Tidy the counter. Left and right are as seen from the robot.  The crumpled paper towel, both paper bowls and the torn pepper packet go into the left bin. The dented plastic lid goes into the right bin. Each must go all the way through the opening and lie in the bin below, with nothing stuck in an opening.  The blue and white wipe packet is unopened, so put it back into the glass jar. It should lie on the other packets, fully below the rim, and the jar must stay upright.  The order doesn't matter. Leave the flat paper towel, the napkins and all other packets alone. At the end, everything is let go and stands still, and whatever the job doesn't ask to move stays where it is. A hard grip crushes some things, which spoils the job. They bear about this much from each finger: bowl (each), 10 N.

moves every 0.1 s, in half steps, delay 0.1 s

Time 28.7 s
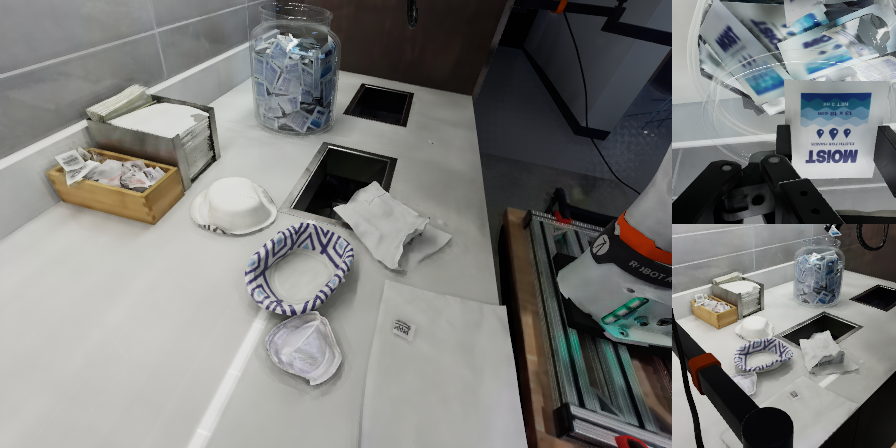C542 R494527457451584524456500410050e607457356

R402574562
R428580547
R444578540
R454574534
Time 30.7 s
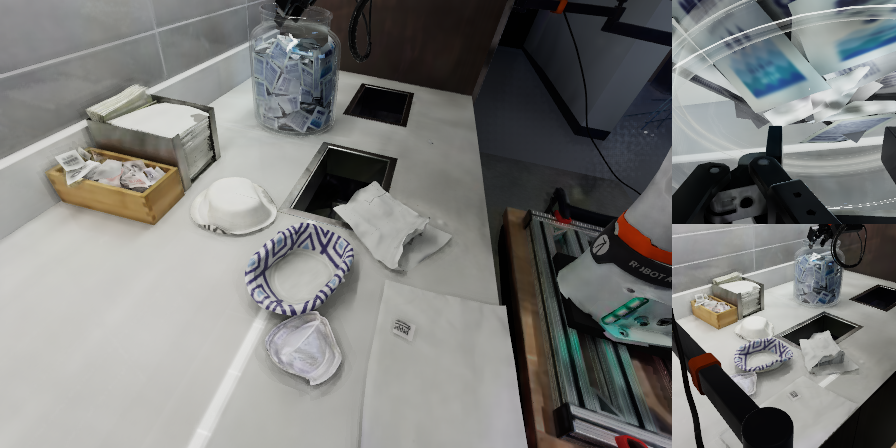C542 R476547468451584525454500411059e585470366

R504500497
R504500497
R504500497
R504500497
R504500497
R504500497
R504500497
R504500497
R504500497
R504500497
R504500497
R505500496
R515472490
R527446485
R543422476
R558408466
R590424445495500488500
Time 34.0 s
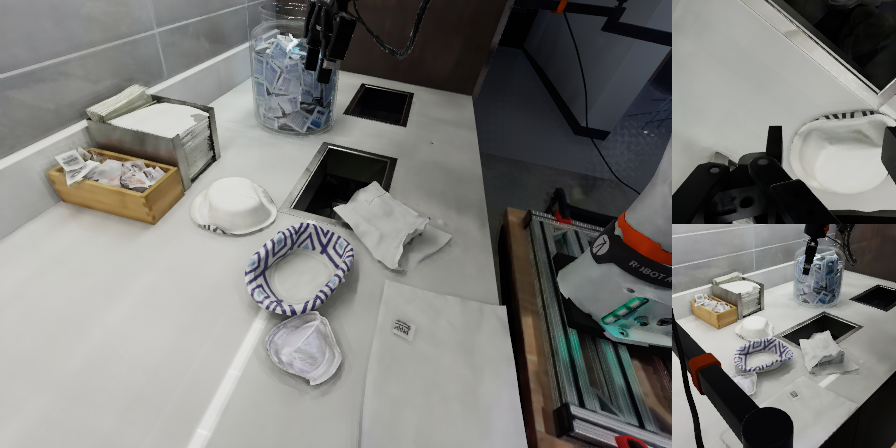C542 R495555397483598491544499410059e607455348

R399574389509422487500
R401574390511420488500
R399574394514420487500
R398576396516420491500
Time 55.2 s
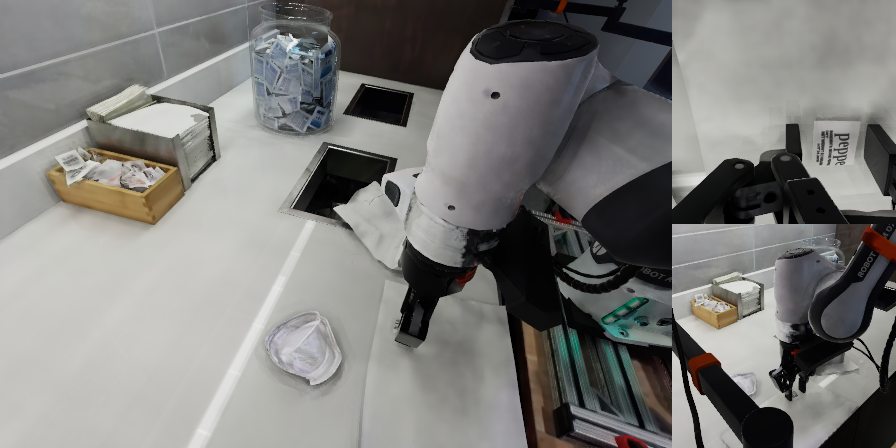C542 R533603309501600501461501408041e610454332

R495508497
R493508496
R493508496
R496508498
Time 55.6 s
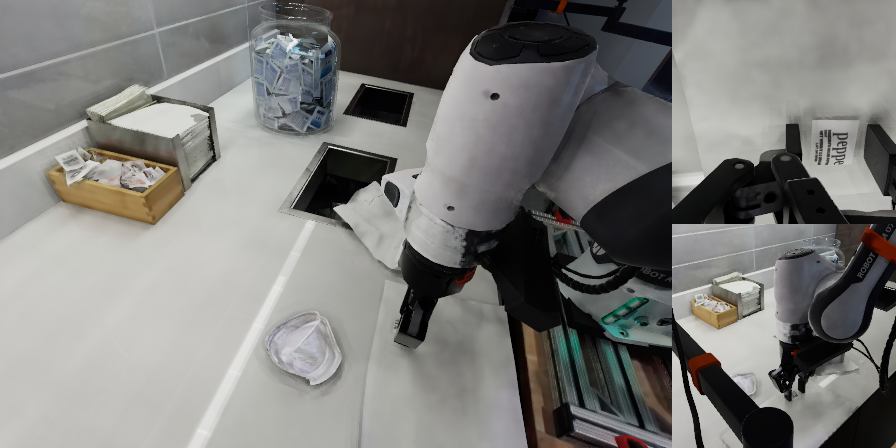C542 R533603309500600500461501408041e610454332

R500506500
R502504501
R502504501
R502504501
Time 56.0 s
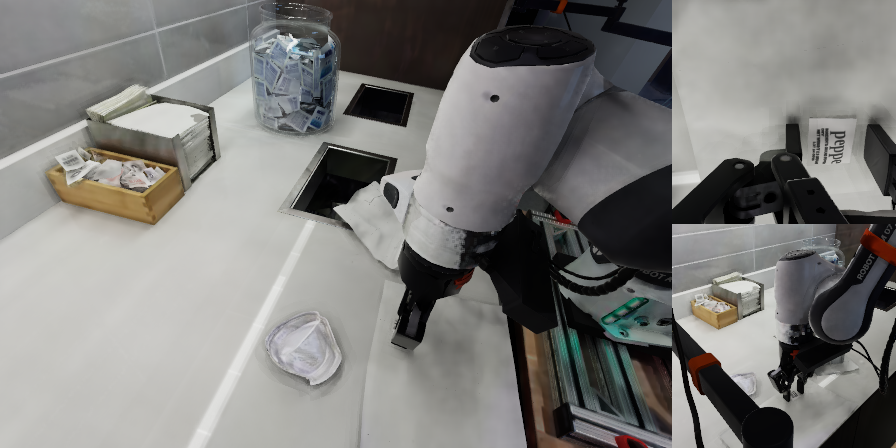C542 R532603309499600500461500408041e609454333

R502502501
hold
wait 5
R502502501498500499479
R502500501498500499479
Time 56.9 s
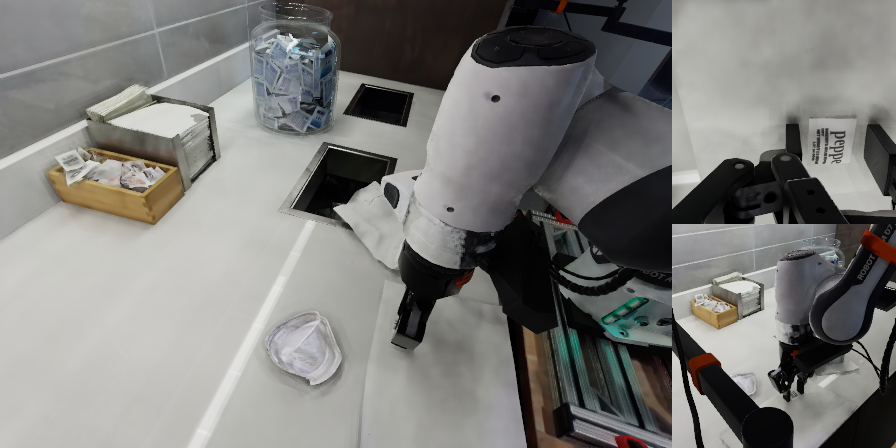C542 R532603309499600500461499408039e609454333

R504500500498500499482
R508502502499500497492
R508502502499500497495
R509502500499500497495
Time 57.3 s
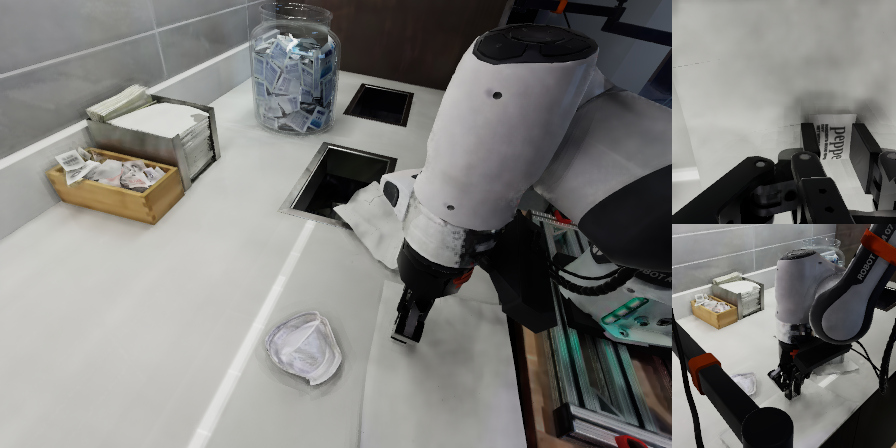C542 R532603309498600499461499408024e610454333

R509502500499500497495
R508502502
R509502500
R508502502
R508502502
R508502502
R508502502
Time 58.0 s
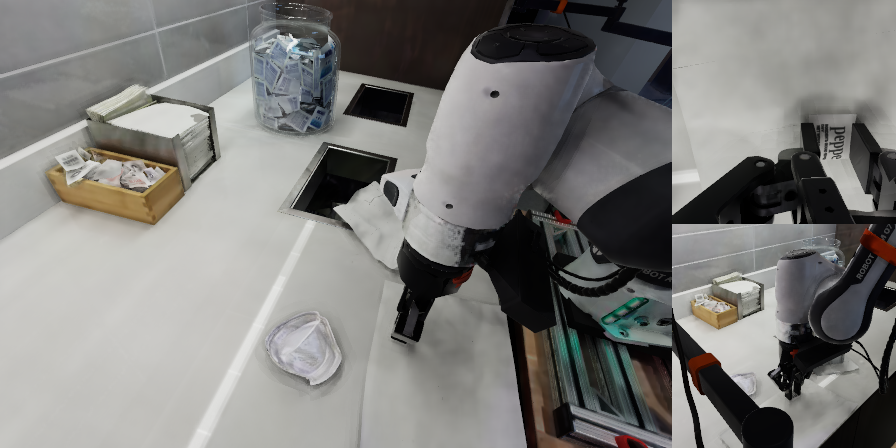C542 R532603309498600499460498408024e610454333

R508502502
R508502502
R506502501
R506502501
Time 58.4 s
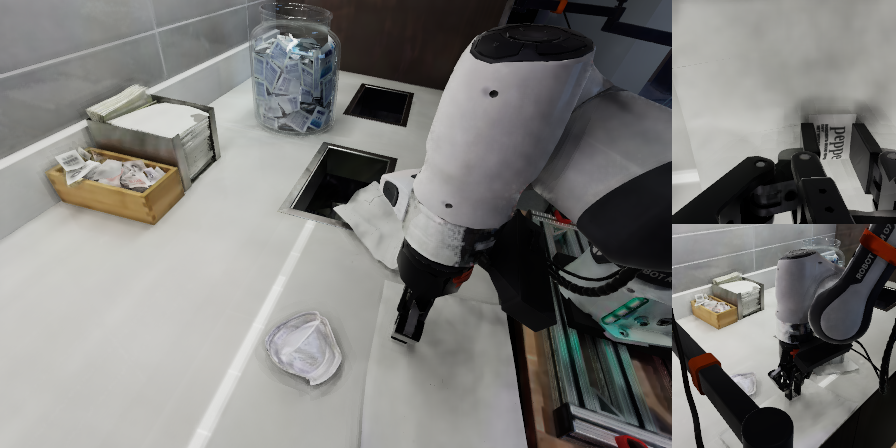C542 R532603309499600499461498408024e610454333

R506470501
R506438501
R504394514
R491354525
R474356568503502506490
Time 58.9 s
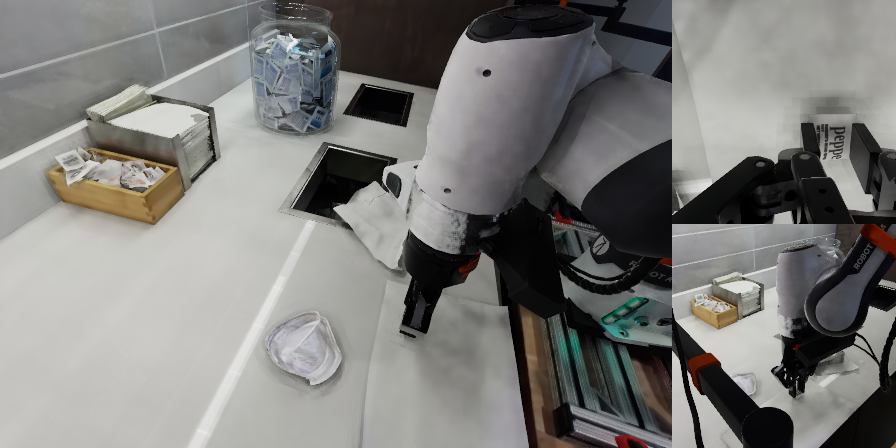C542 R534599310503600498461499408024e615453332

R463376605502506508490
R459416637503508506490
R456448654502510505490
R455468660501510503490
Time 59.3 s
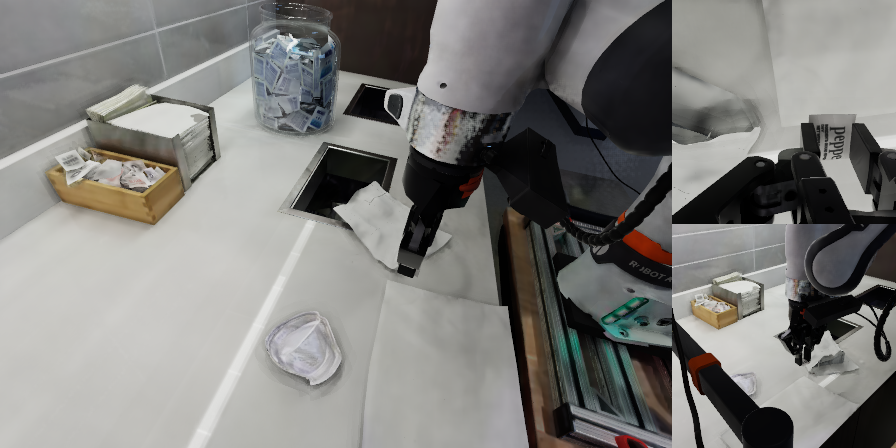C542 R532585325501600499458499409024e628451331

R453476664502510501490
R449478664504508502490
R444480663504508502490
R442482664504508500490
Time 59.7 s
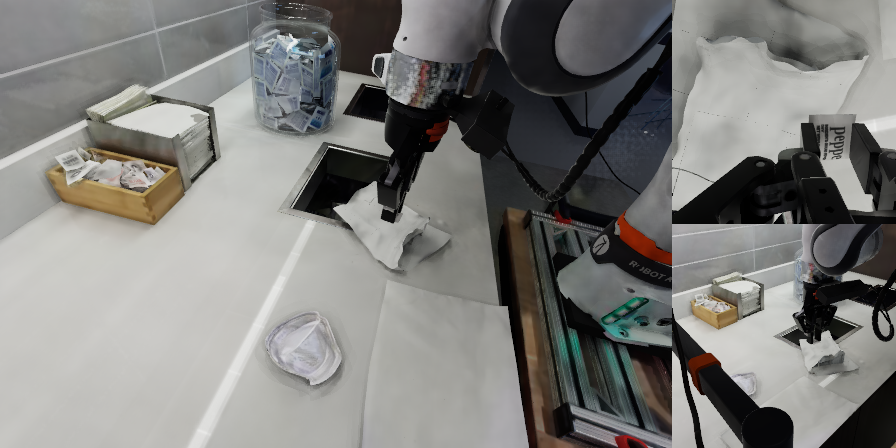C542 R529583349500600498452498412024e626451335

R438484667504508500490
R439484669503508499490
R439486672503508499490
R440500670503508499490
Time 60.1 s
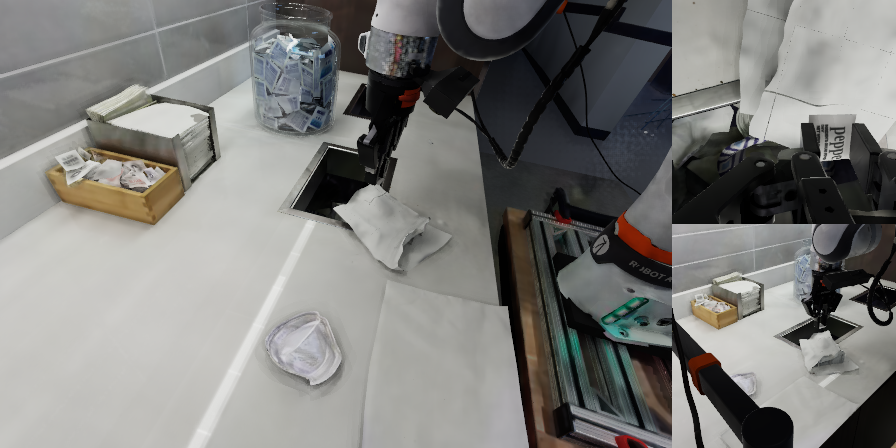C542 R524583372499600498448498415024e618452341

R441516669505508498490
R448552636505506498490
R454584605505504498490
R458604568
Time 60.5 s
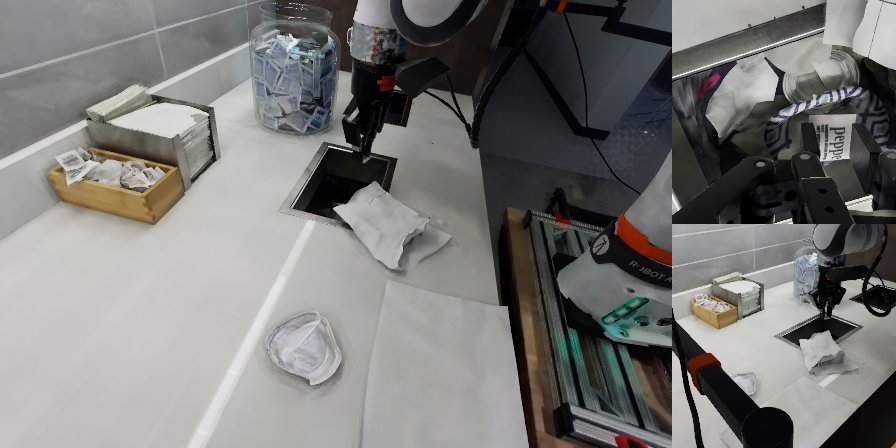C542 R521588392500600497444497418024e608455349

R461614545506498501490
R463604534508498502490
R465590531507498504490
R465552531507498504522
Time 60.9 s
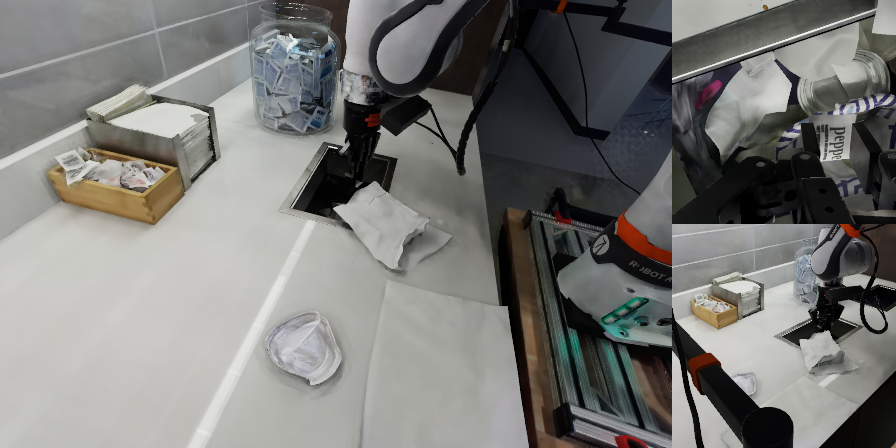C542 R520606395501600496443498418024e596461357

R465518531509498505522
R465494531509498505521
R465482531509498505512
R467480530509498505500
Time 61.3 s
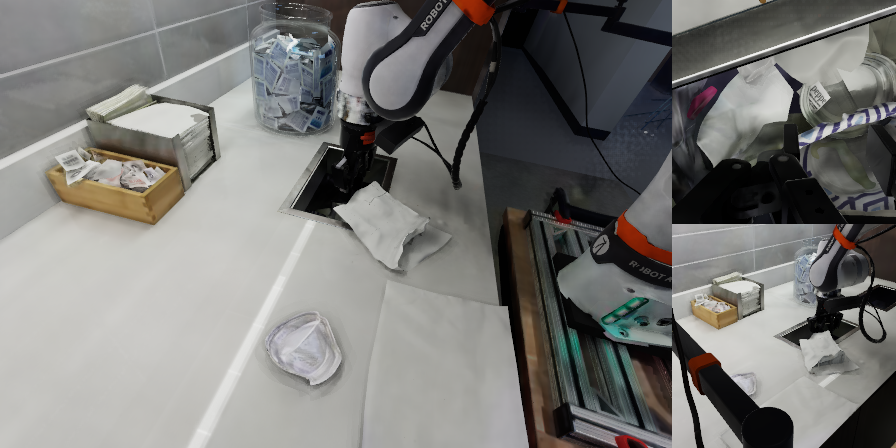C542 R519613396502600496443497418044e591464360

R471482527509498505500
R477486521507500504500
R484492512
R491498504
